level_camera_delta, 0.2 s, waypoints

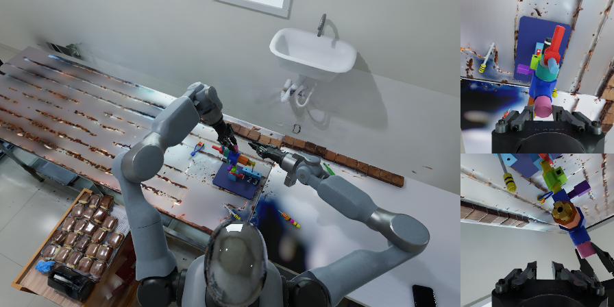R 112 977 720, -67 31 68, -74 -39 -55, 23. L 38 971 689, 46 88 -12, 27 0 96, 29. Camera 1229, 1 83 56, 100 -2 0

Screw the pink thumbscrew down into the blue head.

R500500500500500500501 L494489501500500500512
